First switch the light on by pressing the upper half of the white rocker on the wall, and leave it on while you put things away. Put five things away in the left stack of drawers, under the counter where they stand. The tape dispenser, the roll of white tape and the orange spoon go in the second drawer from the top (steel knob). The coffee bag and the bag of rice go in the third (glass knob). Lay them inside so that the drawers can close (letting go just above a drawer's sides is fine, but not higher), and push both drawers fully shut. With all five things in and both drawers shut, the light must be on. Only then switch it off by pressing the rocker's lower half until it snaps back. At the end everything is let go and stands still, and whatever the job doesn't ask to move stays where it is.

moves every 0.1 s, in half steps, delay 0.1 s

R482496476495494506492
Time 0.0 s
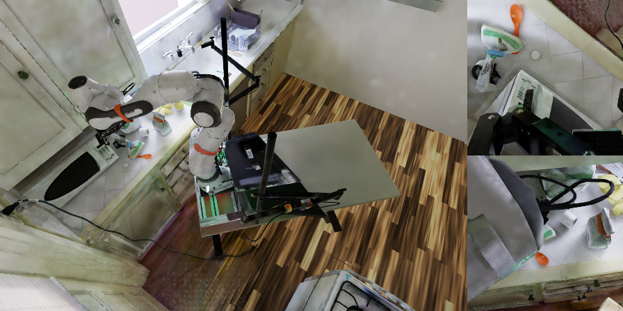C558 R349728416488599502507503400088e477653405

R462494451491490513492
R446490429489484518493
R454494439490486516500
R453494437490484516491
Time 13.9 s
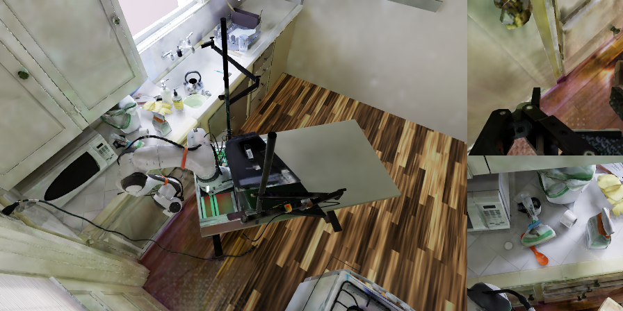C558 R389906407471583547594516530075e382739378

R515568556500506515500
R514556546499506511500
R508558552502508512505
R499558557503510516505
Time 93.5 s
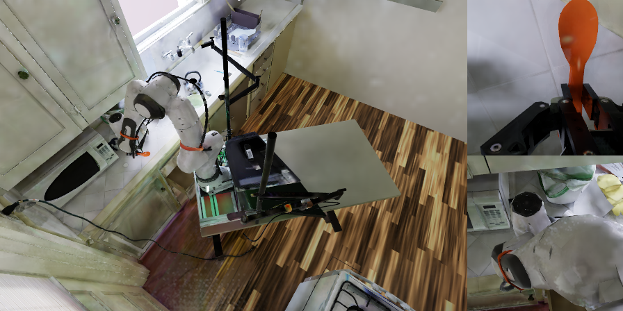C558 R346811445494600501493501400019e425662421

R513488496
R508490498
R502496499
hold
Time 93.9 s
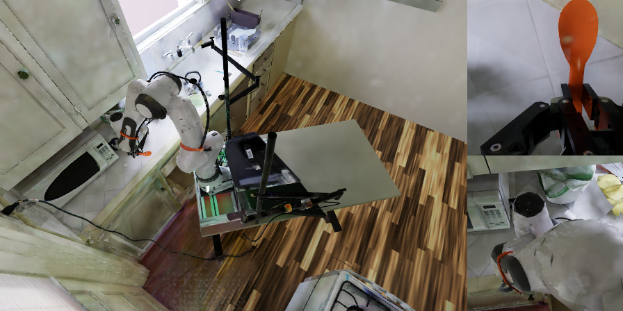C558 R347809445495600501494501400019e427661420

hold
R496504501
R496504501
R496504501
R496504501
R496504501
R496504501
R496504501
R514498477503492495490
R529490453508482491490
R543484434513476488490
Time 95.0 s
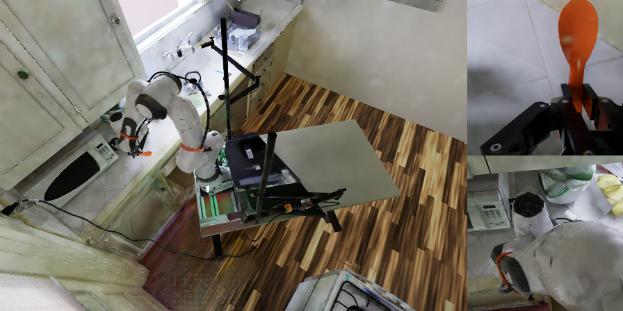C558 R348809443496600501496501400019e428660418

R556474424517470486490
R567466425521470485490
R569464433523472487490
R573462438526472488490
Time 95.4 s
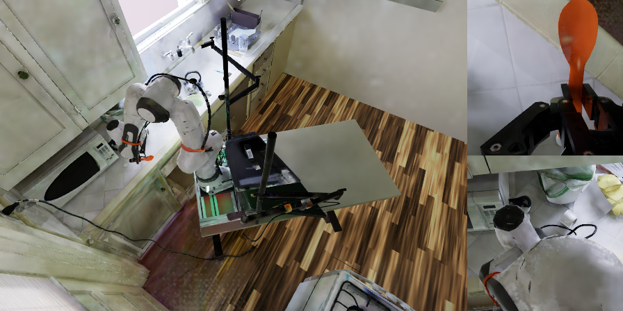C558 R355808430503600506513505401019e430658412

R575464439527472487490
R569466445526474490490
R571468446528472489490
R574470450530472489490
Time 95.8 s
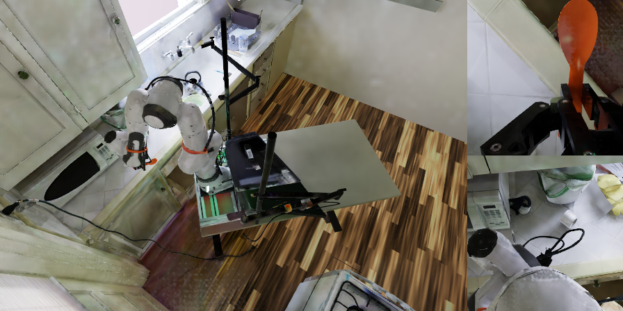C558 R364805420509598515529512405019e437655403

R567474458527476492490
R570480462529474491490
R575484466532470490490
R560486477527476492490
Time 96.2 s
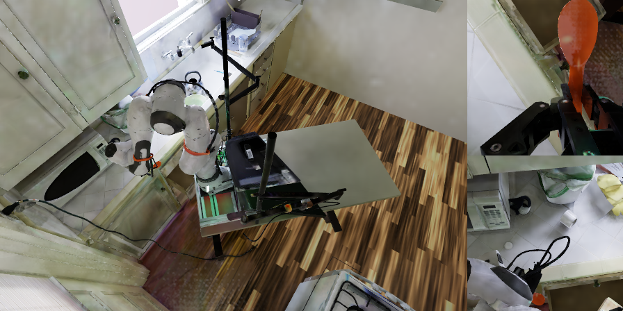C558 R375804412514595527543519412019e442653396

R564500484528476489490
R567514494529474485490
R554516500524478488490
R547534510522480485490
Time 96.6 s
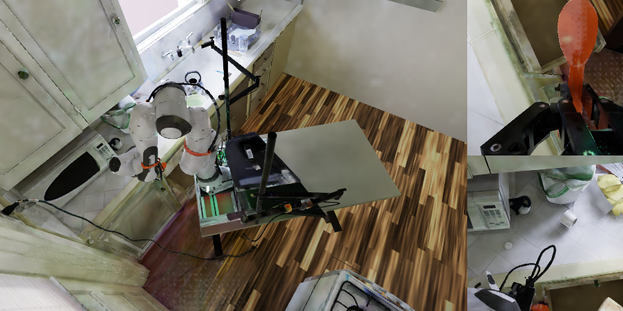C558 R385806409518590540557524421019e443653394

R543550522521482481490
R537556526519484481490
R532570528516488483490
R525578534516490483490
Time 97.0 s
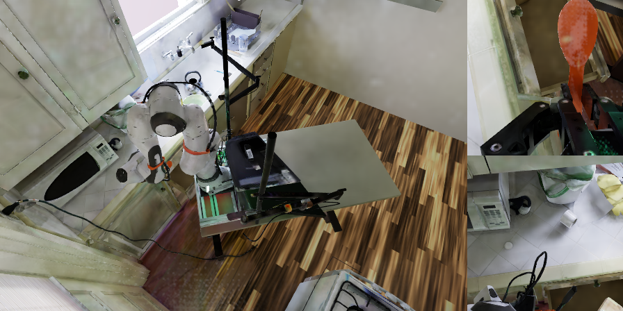C558 R394812413522583552567526430019e435656398

R521584540517492482490
R511570528513496488490
R511574528514496490490e391564548
R512576532517494493490e394572535
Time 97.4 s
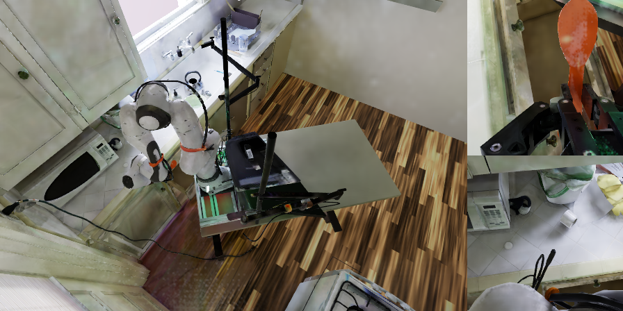C558 R399821419529576558572523434019e420662407

R517580541521490493490
R511564530516492497490
R513568534516492497490
R512572540518492498490
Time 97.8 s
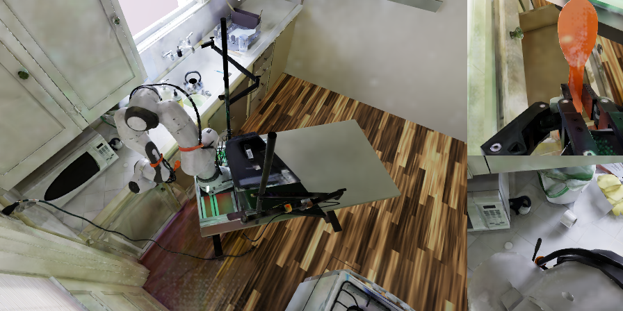C558 R403830425530570565575524439019e408672412

R515578550520490498490
R511568536515492500490
R512572538515492502490
R509574543516490503490
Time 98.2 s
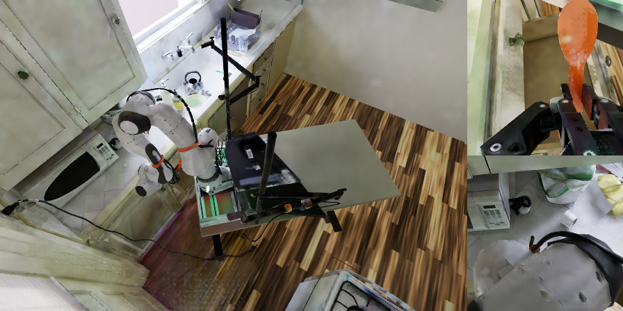C558 R408838431531564571578525443019e399682414

R512580553518490505490
R506568540516492503490
R507572542514492506490
R505576544515490508490
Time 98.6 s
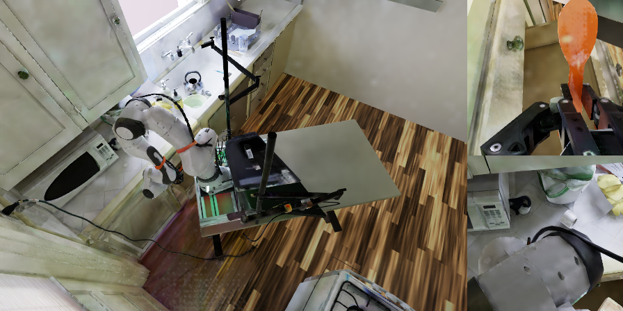C558 R411847438530558576580528447019e391693416

R508582554516488510490
R507568542513490509490
R498574542507494510490
R488580543504494513490
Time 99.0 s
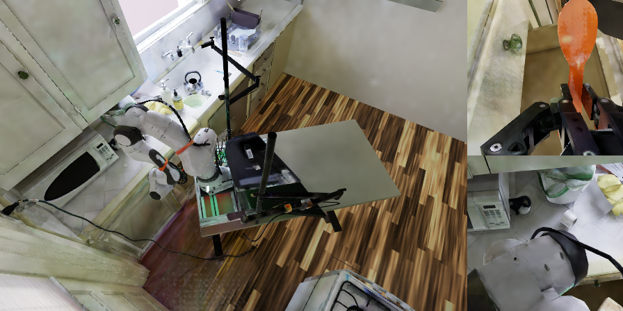C558 R414856444527554580582532452019e386704417

R482588550505496515490e474584496
R486594555499498517490e478582505
R488600556495502518490
R490590549493502519490
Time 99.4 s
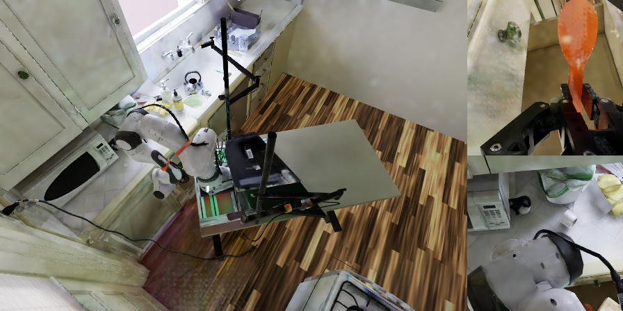C558 R412867452524554581580536452019e383714419

R493590546493502517490
R497594543492502515490
R497590537493502513490
R501594537493502513490
